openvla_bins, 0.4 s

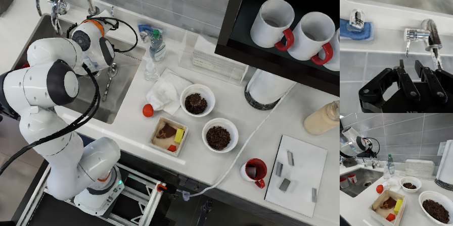R -268 -415 1393, 11 -49 87, -98 -20 1, 27. Camera 1401, 0 -29 -96

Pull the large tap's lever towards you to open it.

130 116 129 128 128 128 82
